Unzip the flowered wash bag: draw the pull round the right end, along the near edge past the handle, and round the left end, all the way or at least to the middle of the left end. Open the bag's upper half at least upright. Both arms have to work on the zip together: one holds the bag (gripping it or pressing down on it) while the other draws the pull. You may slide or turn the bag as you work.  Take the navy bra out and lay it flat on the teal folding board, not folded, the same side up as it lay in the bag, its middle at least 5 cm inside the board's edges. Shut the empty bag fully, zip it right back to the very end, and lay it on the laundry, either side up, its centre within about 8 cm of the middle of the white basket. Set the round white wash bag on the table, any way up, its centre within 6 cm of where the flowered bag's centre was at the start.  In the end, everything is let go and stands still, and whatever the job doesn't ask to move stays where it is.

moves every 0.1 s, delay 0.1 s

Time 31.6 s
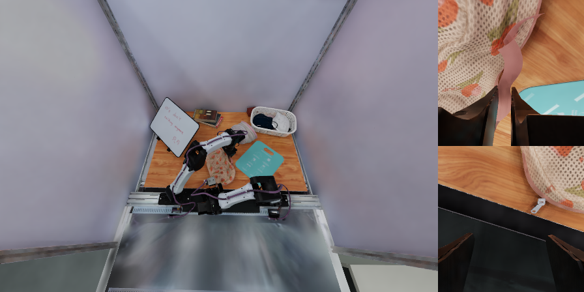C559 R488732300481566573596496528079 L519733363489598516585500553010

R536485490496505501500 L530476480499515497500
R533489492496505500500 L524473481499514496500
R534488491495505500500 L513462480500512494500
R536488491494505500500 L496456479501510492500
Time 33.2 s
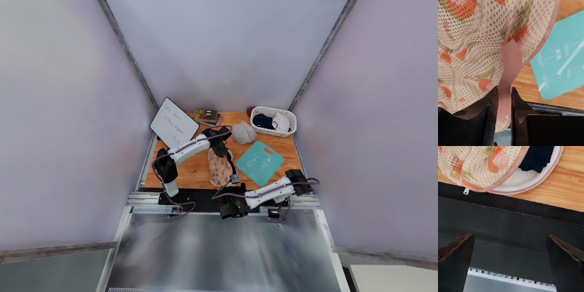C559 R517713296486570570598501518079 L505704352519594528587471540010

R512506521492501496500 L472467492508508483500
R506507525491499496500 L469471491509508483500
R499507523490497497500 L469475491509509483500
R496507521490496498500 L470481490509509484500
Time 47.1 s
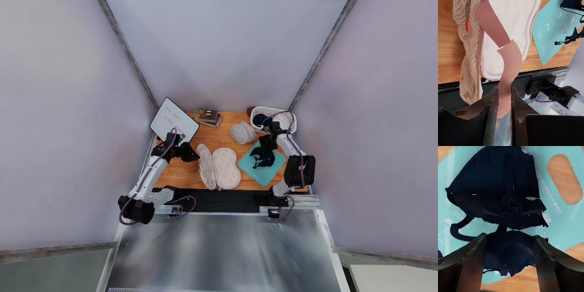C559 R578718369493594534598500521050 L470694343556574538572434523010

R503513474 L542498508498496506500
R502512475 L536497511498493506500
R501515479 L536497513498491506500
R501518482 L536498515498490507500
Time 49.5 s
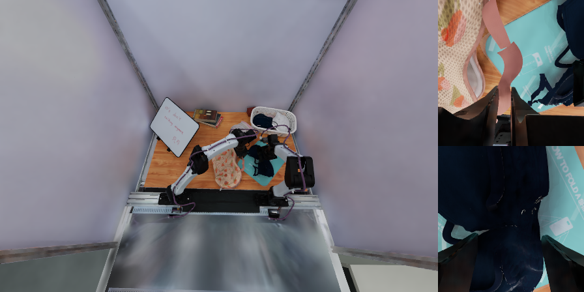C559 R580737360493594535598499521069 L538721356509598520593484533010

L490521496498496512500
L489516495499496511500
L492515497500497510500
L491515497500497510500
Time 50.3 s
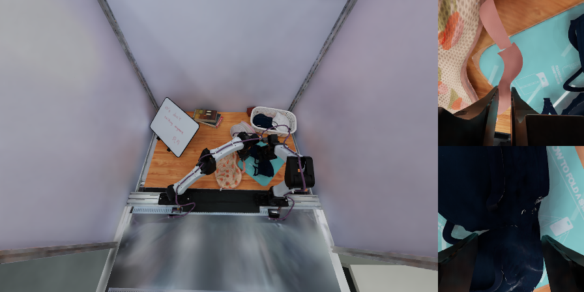C559 R580737360493594535598499521069 L540732356501599516594493534010

L489512495500498509500
L489514496500498509500
L489512496500498508500
L488509495500498508500
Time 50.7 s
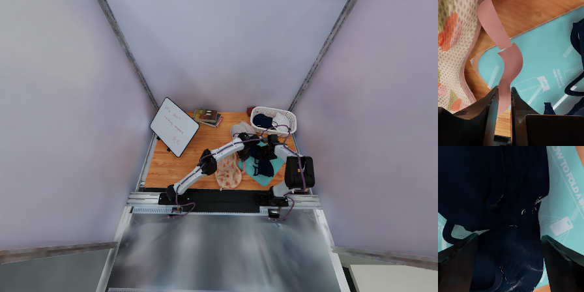C559 R580737360493594534598499521069 L541734356500599516594495534010

L487505495500498507500
L487505495500498507500
L487505495500498507500
L488502495500498507500
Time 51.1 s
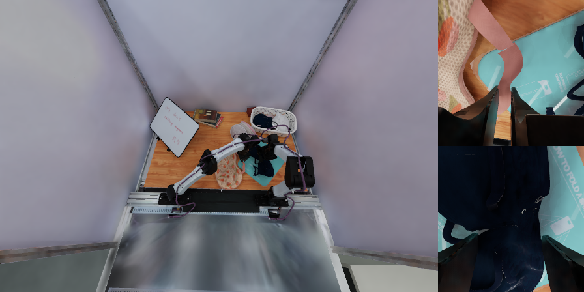C559 R580737360493594534598499521069 L540735356499599516594496534010

L490499496501498506500
L491498497501498505500
L494499499501499503500
L497499501
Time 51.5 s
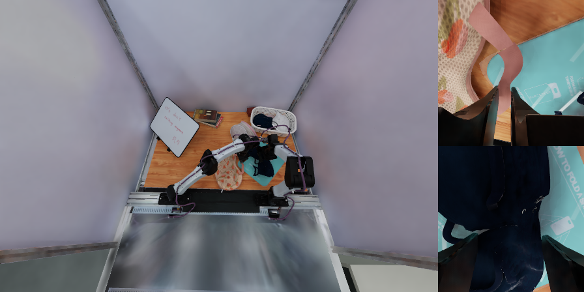C559 R580737360493594534598499521069 L538736355494599516594500534010

L498499501
L499499501
hold
hold
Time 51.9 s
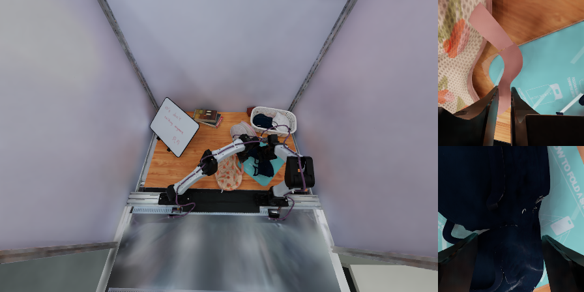C559 R580737360493594534598499521069 L537736355493598516594501535010

hold
hold
hold
hold
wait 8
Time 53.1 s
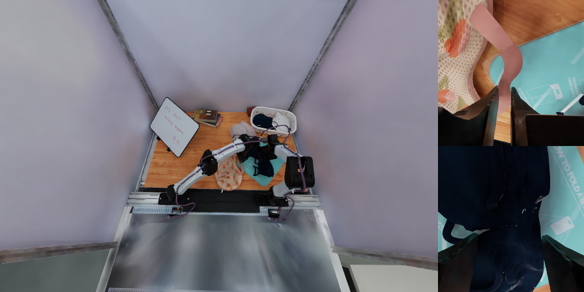C559 R580737360493594534598499521069 L537736355493598516594501535010

hold
hold
R501492497 L495500503500499500490
R501483494 L490500505500497500490
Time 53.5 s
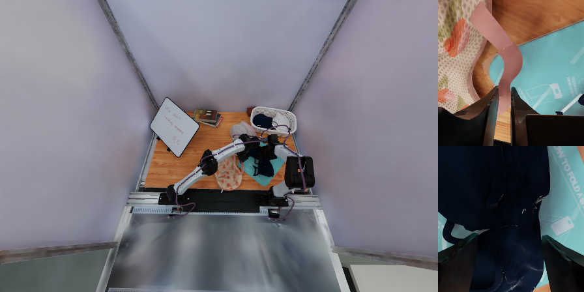C559 R580737360493594534598499521069 L538736355493598516594501535010

R502469492 L484500507500496500491
R502455493 L481496509500495499491
R502448494 L482491515502494496491
R494453486503500500500 L482489517502493496491
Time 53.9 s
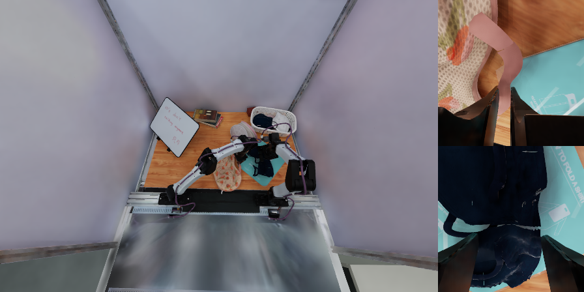C559 R579729359493594534598500521069 L533738354489598514593505536009

R486461475502501501500 L481491516502493496491
R478467467502501501500 L482493514502493496491
R482477474 L486496510501495497491
R479484476502503500500 L487496510501495497491
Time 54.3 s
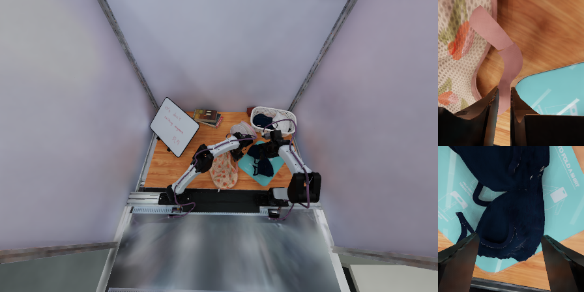C559 R575716354490592539597500523069 L527737358489598515591504541009

R476490476502504500500 L486496510501495497491
R469489474504504500500 L481497510500494498491
R477492477504504500500 L484495509501495498491
R480497476504507499500 L484493510501494497491
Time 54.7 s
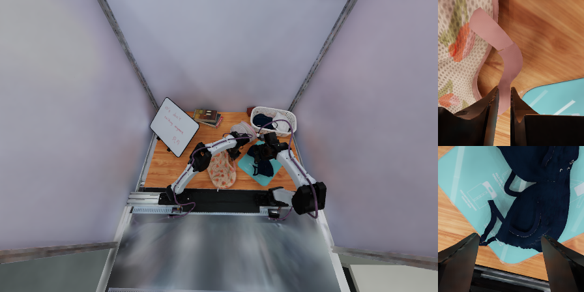C559 R565710349487589543596501527069 L522737360489598514589504545009

R479501476504508499500 L481494510501494498491
R475502475504507498500 L479495509501494498491
R471499475506507499500 L484496508501495498491
R473498478507510499500 L490496505500496498491
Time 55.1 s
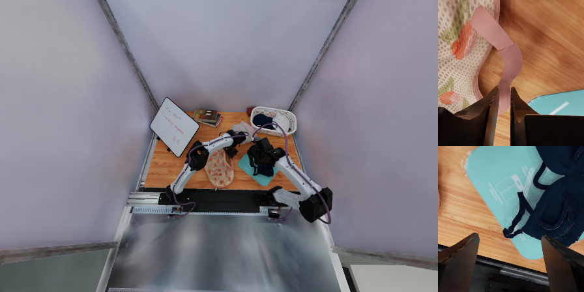C559 R554708341485587547596502528069 L517736363489598514587503549009

R479501481507511499500 L496497503500498498491
R479501482508511499500 L498498500
R479500484509512499500 L498498500
R479500485509511499500 L498498500
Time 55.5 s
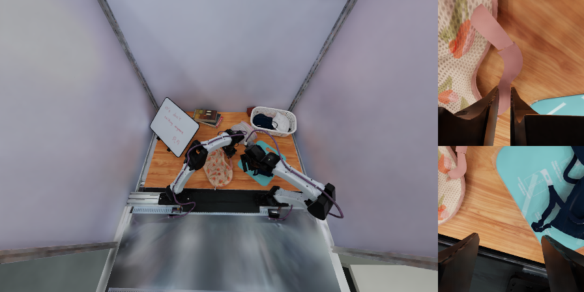C559 R543707334484585551596501528069 L516736364489598515587502550009

R476500486510511500460 L498497500
R475499489511512500460 L498497500
R470496489512511501468 L499498500
R478493496511510502495
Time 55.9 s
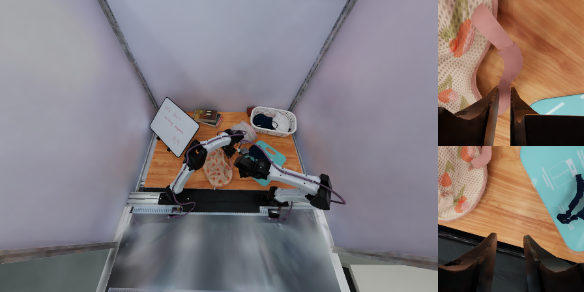C559 R533708325486583555596499527030 L516735364490598515586501551009

R478496497512510503500
R477498495512510503500 L501501498
R470501490513508502500
R475500494511507502500 L500501498
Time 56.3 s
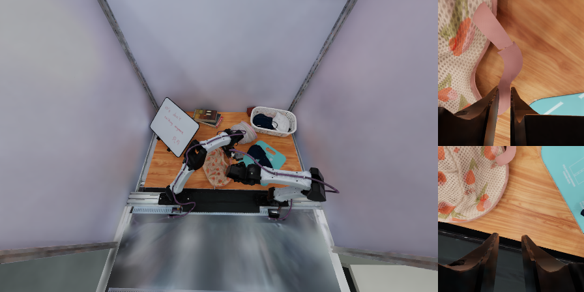C559 R524709320486579559597498524026 L516735364490598515586501551009

R477502496512508503500
R476504497512508504500
R469507493513507504500
R474506494511505503500
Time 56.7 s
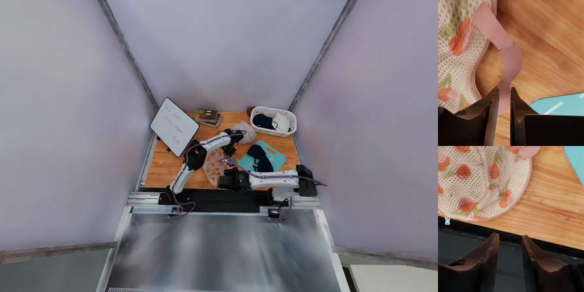C559 R515713315488576563598497522026 L516735364490598515586501551009

R473507496512505504500
R472507497512505506500
R467510494513504506500
R472508495511504505500
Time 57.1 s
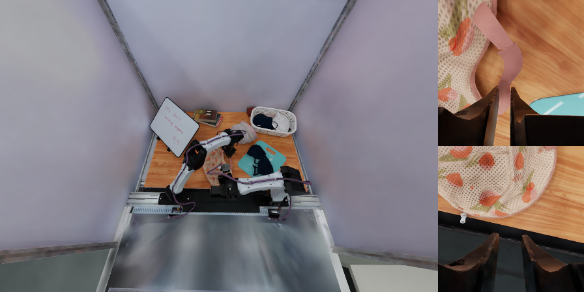C559 R506718310489573567598496520026 L516735364490598515586501551009

R476506498511504505500
R479503501510504506500
R482503502510503505500
R484503502510502504500
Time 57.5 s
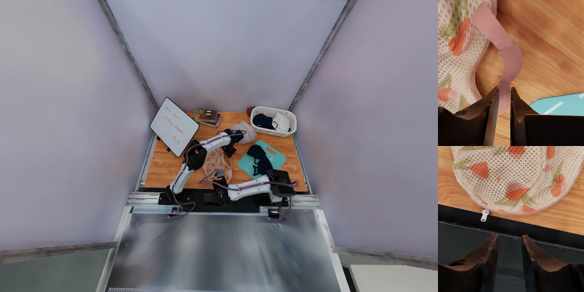C559 R499723306489571570598497519026 L516735364490598515586501551009

R486501503510502504500
R488498503509502504500
R490497504509502504500
R491497504508501503500
